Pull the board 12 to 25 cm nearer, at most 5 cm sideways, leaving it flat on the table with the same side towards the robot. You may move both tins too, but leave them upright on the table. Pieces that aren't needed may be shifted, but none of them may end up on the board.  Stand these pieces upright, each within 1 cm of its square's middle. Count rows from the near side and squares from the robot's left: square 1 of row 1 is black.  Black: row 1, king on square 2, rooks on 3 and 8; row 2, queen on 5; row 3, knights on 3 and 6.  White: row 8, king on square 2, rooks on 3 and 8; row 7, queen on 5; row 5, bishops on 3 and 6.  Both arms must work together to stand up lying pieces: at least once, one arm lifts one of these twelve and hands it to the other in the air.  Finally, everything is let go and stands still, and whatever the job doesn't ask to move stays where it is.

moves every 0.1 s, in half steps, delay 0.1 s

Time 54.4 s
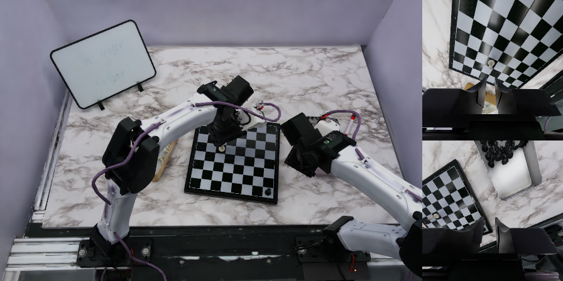C561 R569715349519587546587506451030 L509718369521597515536506407022

R545506571492458498500 L475480513511454492500
R544504579495458498500 L475480513511456492500
R543500586498458501500 L475480513511454492505
R546498591501458502500 L475478513511454492505
R548498590503460501500 L475478513511454492500
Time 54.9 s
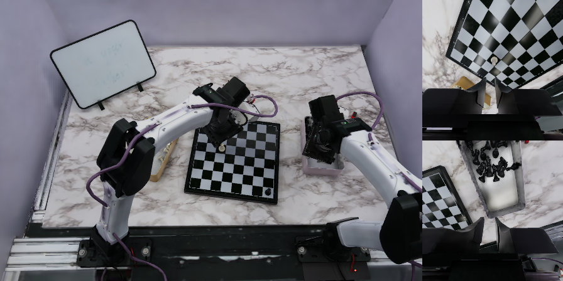C561 R581718357516591538593499464030 L506718369518596520554507416025

R528494574507468501500 L471480513511450492500
R507490555513476502500 L466482513511444492500
R493486542515482503500 L465482514513438491500
R491486539515488503500 L465480514514436492500
R493486538514492504500 L465480514514436492500
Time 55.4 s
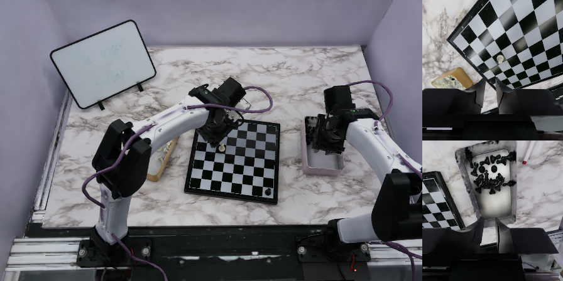C561 R587720362512593535597497476030 L502719369511596526575509435027

R492486536514494504500 L465480514514434492500
R495486532514496504500 L462484513514434492500
R495492525511498503500 L459484513514434492500
R498496513 L457484509512434493505
R501500506 L456482510513434495505
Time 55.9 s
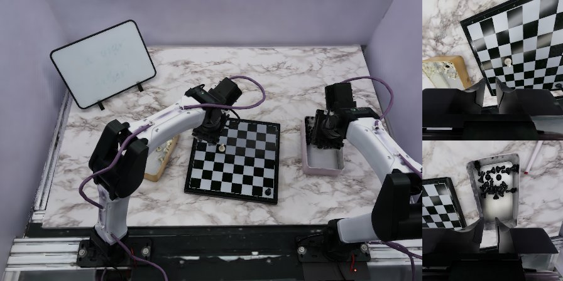C561 R585718367509590542598500479030 L498719371502595532594509468028

R503500501 L455482508513434495500
R502502499 L451484506512434496500
R503502496 L450484504512432496500
R503502496 L449486502511432499500
R503502496 L448486500511432499500
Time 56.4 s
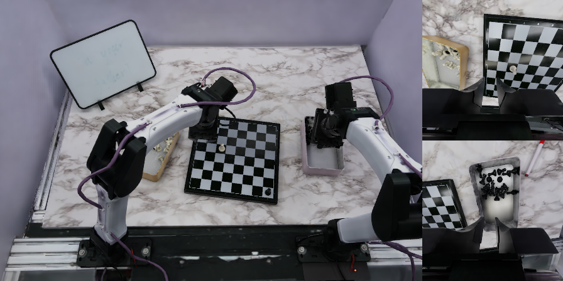C561 R585718367508590542598501479030 L494718372493594534600508499031

L449486502511434499500
L450486504511434499500
L448486505512434501500
L450486504512434501500
L453486505512434501500
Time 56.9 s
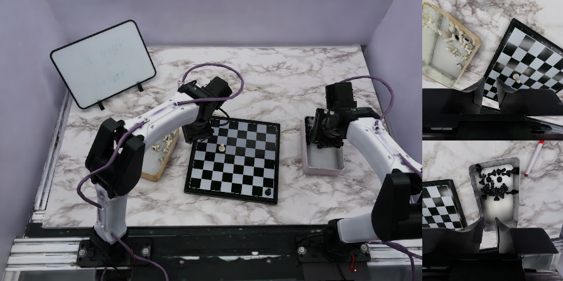C561 R585718367508590542598501479030 L488719371481593531592507538031

L454486507512434501500
L453486509512434501500
L454486511510434502500
L453492509508436502500
L461496507507452505500
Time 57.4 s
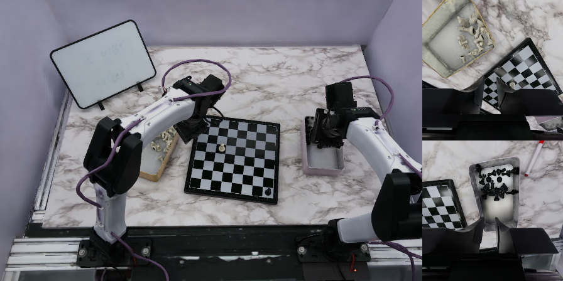C561 R585718367508590542598501479030 L484717372474593526575502566031

L463500504506456506500
L462500502506456506500
L463498504506458506500
L460500505506456506500
L460500505504454507500
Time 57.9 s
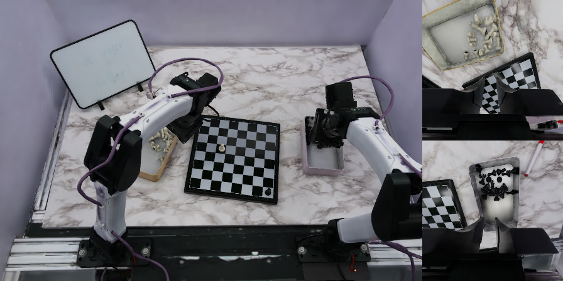C561 R585718367508590542598501479030 L481717372469593521557500582031

L462500505504458507500
L467500502504470507500
L471498497502480508500
L476498497502488508500
L478498498502492508500
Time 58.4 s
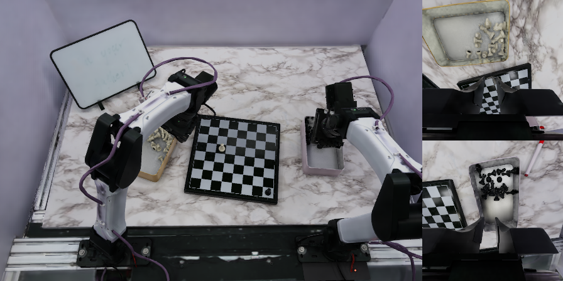C561 R585718367508590542598501479030 L479717373466593516541499591031

L478498498502494508500
L478498498500496509500
L478498498499496507500
L483498498499498507500
L488500499
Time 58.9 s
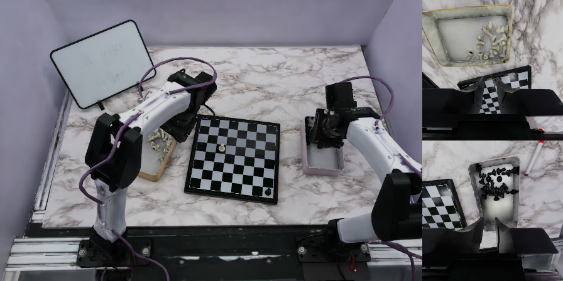C561 R586718367509590542598501479030 L477717373463592515538500592031

L495500498
hold
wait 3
R501492506500498496500 L490496503498496483500
R503484514501496493500 L480490504497492470500
R510480536505490484500 L472488506494488455500
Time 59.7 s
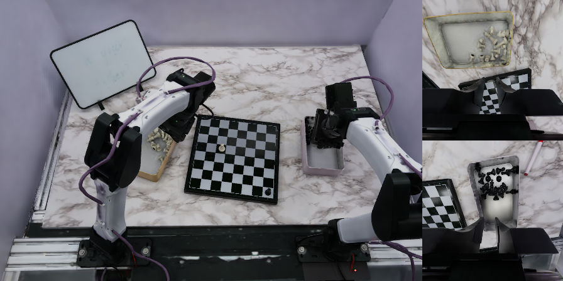C561 R586718366510591541598499478030 L474718373463592513536501593031

R513476559510482476500 L474478507498490445500
R514492569515480472500 L490478510499494439500
R512510570515480474500 L498486508500496436500
R510522558515486481500 L503496510500498436500
R510532544514492488500 L501504511502498436500
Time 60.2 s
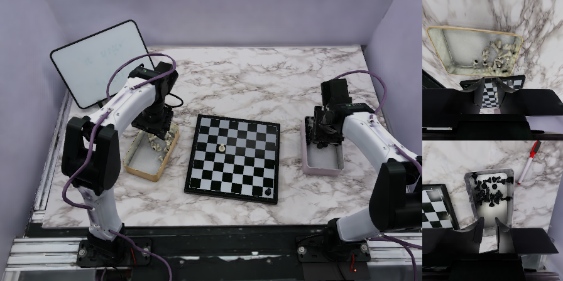C561 R589719372517589543598489484030 L464717375485599506524497597031

R509536529510494493500 L508504511505500441500
R509534525509496495500 L516502512506502447500
R505526527510496497500 L524498515509504457500
R504516525510498497500 L530490514511506465500
R503506523510498497500 L532492510511508474500
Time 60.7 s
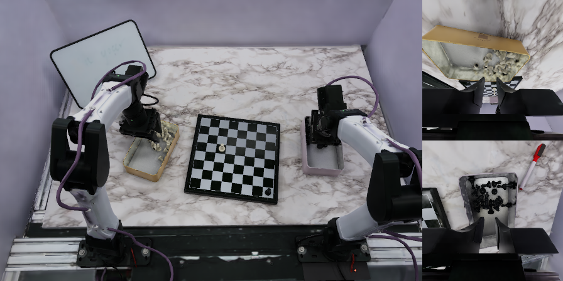C561 R590727374519588544598486485030 L459722375509600502516497599031

R503498523508498498500 L531496506509510479500
R502498521508498498500 L528500506509510484500
R502498517505498497500 L527502504508508485500
R502498517505498497500 L527506504508508485500
R502500512 L524502503508508485500
